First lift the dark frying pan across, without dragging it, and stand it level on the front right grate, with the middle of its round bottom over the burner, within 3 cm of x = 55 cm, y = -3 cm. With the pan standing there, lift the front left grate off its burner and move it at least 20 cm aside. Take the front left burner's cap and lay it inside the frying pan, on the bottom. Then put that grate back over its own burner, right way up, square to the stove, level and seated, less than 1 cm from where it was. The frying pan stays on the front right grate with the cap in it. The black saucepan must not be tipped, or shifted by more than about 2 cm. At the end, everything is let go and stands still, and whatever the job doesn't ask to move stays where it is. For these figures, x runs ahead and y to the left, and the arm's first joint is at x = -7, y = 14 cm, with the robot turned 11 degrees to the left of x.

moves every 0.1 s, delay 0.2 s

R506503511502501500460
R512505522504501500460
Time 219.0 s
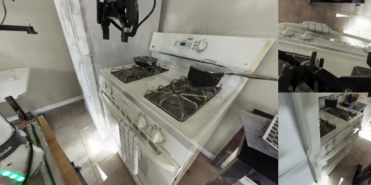C532 R479513344493600493423499564088e387441276

R518508534507502501460
R523509543508503501464
R526508547508504501473
R528508549508504501482
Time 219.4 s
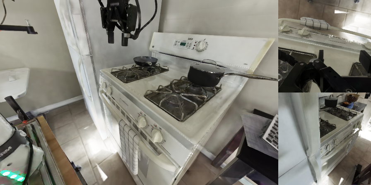C532 R481515348493600497424497564062e390441278

R529507550508504501492
R529507550509504501500
R523503537507504501500
R523503537507504501500
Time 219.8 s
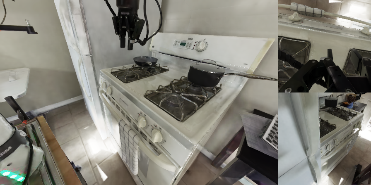C532 R487518360493600504425492566039e396440284

R523503539507504501500
R526504545508504501500
R521503536506503501500
R523505538506503501500
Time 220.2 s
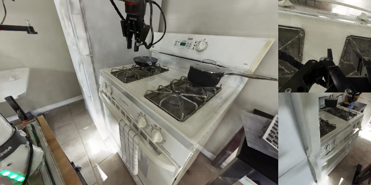C532 R493521371492599512427486567040e403439291

R525505540507503501500
R527505545509503500500
R522503536507502500500
R523505537507502500500
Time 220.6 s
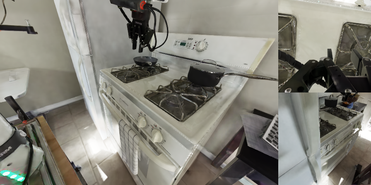C532 R498523382492598519430481569040e408440297

R525505540507501500500
R528505545509502500500
R523504536507501500500
R524505537507501500500
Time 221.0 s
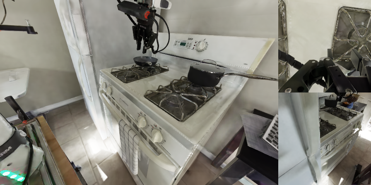C532 R504525392492596526432476570040e413442303

R526505540507501500500
R528505545508501500500
R523504537507500499500
R524506539507500499500
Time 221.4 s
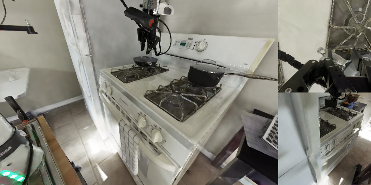C532 R508528400492595531434472570040e418444308

R525506542508501499500
R527506547509501499500
R523505538507501499500
R524507539506501499500
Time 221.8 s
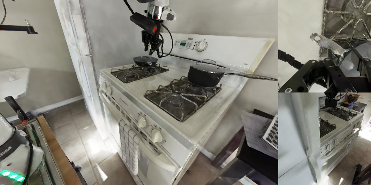C532 R515530411493592538436466569040e424448315

R526508541507501499500
R528509546508501500500
R524507537506500500500
R524509536505500499500
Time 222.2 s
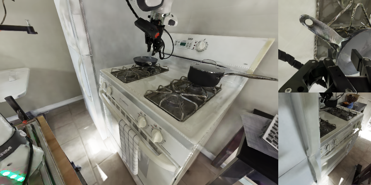C532 R520533421493590544438462568040e429452322

R524509533505500499500
R523508533505500499500
R522508530505500499500
R520507527504500499500
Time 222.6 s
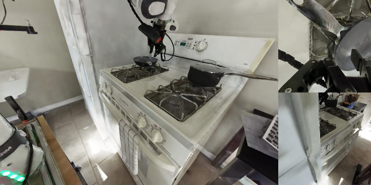C532 R524536429494588546438460568040e434457327

R516503520504500499500
R514502517503500500500
R512501515503500500500
R511501514
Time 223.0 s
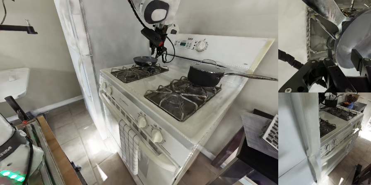C532 R528540435494587548438459567040e438462331

R510501514
R509502514
R509502513
R508501512
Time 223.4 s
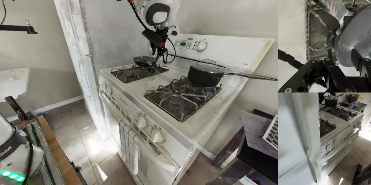C532 R530541438494587549438459567040e440465333

R507500510
R505498508
R504497506
R503496505
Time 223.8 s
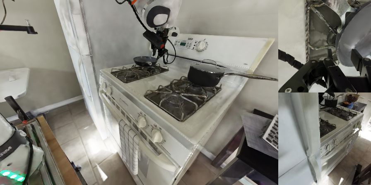C532 R531543440495587549437459566040e441467335

R503496505
R503496505
R502497504
R501499502
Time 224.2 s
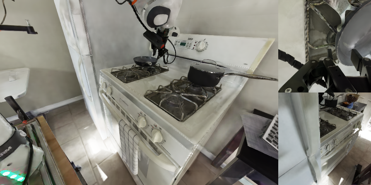C532 R532542441495587550438458566040e441468335

hold
hold
hold
hold
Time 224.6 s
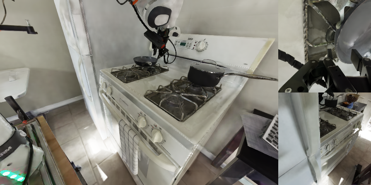C532 R533542442494586551438457566040e442468335

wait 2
R499507504
R499515508
R499524513
R501530517
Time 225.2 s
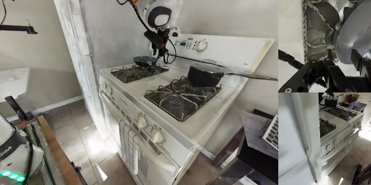C532 R532542442494586551438457566040e442469335

R503533521
R505533523501501497500
R505530522501501497500
R505526521501501497500
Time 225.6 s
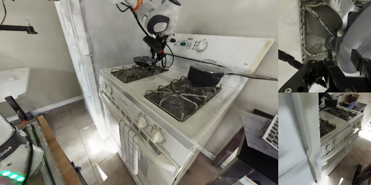C532 R531551445491586550439456566040e444473338

R505516515501501497500
R506507511501501497500
R506501507501502497500
R505498506501502497500
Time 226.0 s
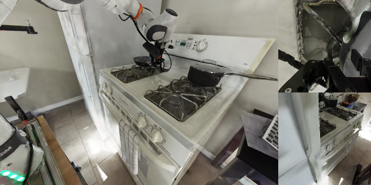C532 R531558449491586550439456566040e446478341

R504498505501501497500
R504499504501501497500
R503501503
R501502502
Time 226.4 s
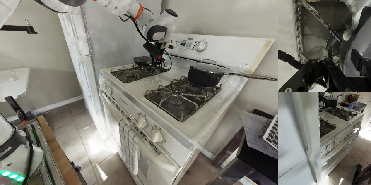C532 R531558450492586550439456566040e447479341

R500502500500500499460
R500502499500500499460
R500501498499500499462
R500500497499500499472
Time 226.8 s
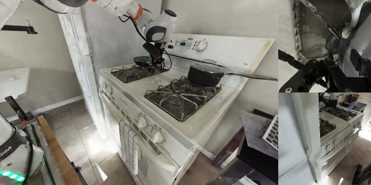C532 R532558452494586551439456566033e446479342

R500500497499500500481
R499500498500500500490
R499500498500500500491
R499500498500500500491
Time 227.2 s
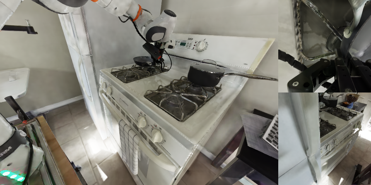C532 R532558452494586551438457566009e446479342

R499500498
R499500498
R499500498
R499500498
R499492498
R499484498
R499473498
R499462499
R498457499
R496455500
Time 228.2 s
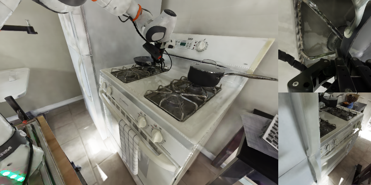C532 R533558451495586551438457566009e446478342

R495463501
R496471501
R497479502
R497483502
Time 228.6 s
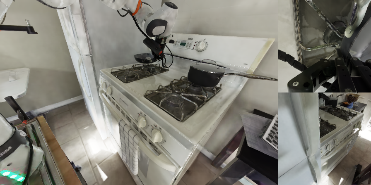C532 R533551451496586551438458566009e445476340

R497484502
R497484502
R498484503
R499486502
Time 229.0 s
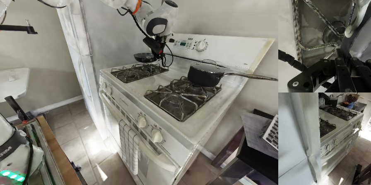C532 R532550450495586551438458566009e445476340

R500491502
R501497501
R501502500
R501504499
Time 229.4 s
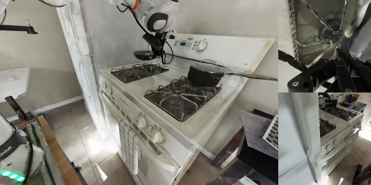C532 R532545451495586551438457566009e444475340

R501504499
R501504500
R501504500
R500503501
R500502501
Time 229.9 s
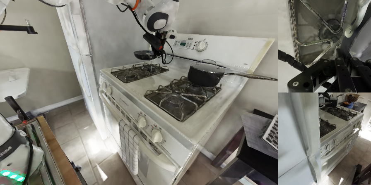C532 R532545451495586551439457566009e444475340

hold
hold
hold
hold
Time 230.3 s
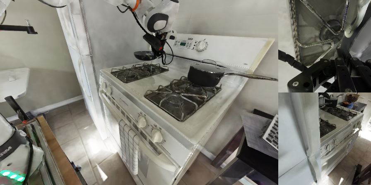C532 R532546451494586550439457566009e445475340

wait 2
R502499488
R502499476500501499491
R502499462500502499491
R500497452500503500491
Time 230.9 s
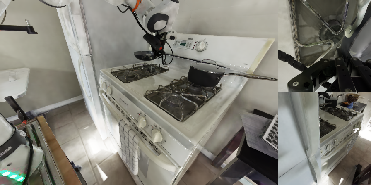C532 R532546451494586551439457566009e445475340

R496494446501503500491
R493493444501503500491
R491492443502503500491
R489493443502504501491
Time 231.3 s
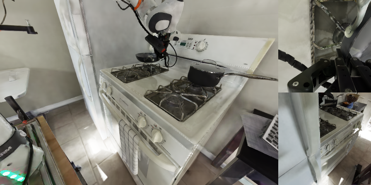C532 R536547439496587550441458569009e444470335

R489494457502503501491
R490495456502503500491
R492495455502503500491
R494495449501504500491
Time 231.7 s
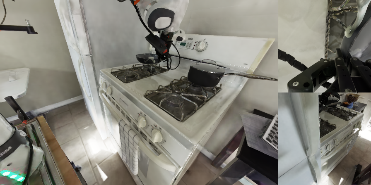C532 R536546425497587550443458570009e440462328

R495495459501503500491
R496494457502503499491
R497494456502503499491
R498494450502504499491
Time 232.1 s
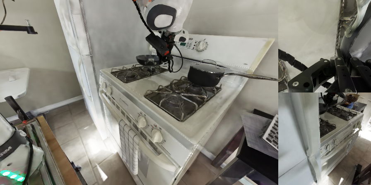C532 R536546413498587549445458572009e438457322

R498494460502503500491
R499494458503504500491
R500494457503504500491
R501494452503504499491
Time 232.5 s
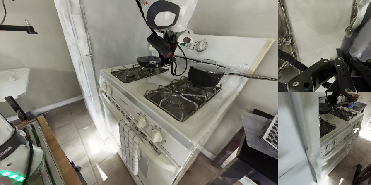C532 R537546402500587549447459574009e435454318

R500494462502503499491
R501493460502503499491
R502493459503504500491
R504494454503504500491
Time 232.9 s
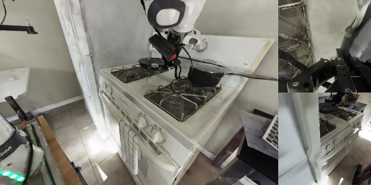C532 R539546390502587549449459575009e434451314

R502494463503503500491
R502494461503503500491
R503494461503503500491
R504494456503503501491
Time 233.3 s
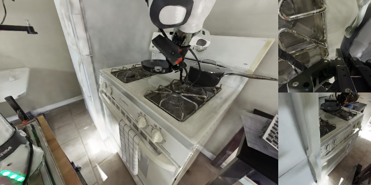C532 R542547380504587549451459577009e433450311

R501493465503502501491
R502493464503502501491
R504493463503502501491
R506493458503503501491
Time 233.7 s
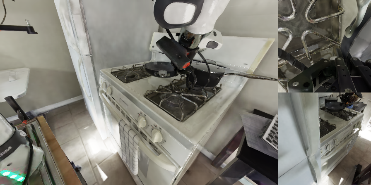C532 R546547368506587548453460579009e433449307

R503493467503502501491
R504493465504502501491
R505493464504502501491
R508494459504502501491
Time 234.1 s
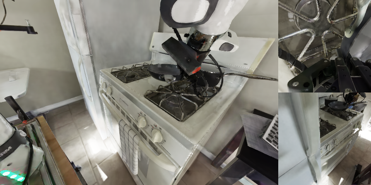C532 R550547357508587548456460580009e434449305

R505494468503502501491
R507496467503502501491
R509497468503502501491
R510498470503502501491
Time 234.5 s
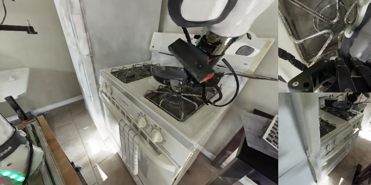C532 R553548345509587548458460581009e435449303

R510506474503501501491
R509511481503501501491
R508514487503500501491
R507513492503500501491
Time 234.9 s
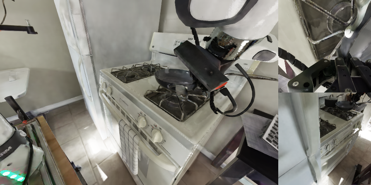C532 R555549336510587548460459582009e436449301

R506511495
R506508497
R506506498
R506505498
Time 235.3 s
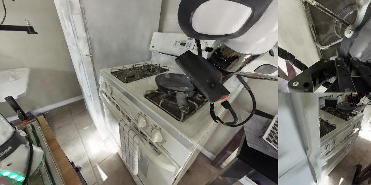C532 R555554334509587548461459582009e438451301

R506505498
R507506498
R507504497
R507501497
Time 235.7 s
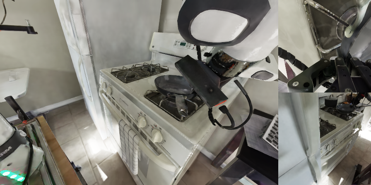C532 R555557334508587549460458581009e439452302

R507500497
R507500497
R507500497
R507500497
R506499497
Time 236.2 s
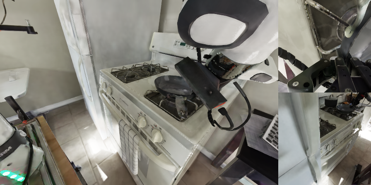C532 R555557334508587549460457581009e440452302

R504499497
R502499499
hold
hold
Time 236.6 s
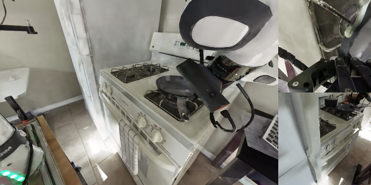C532 R557558333509586550461457581009e441452302

R499499502
R499499502
hold
hold
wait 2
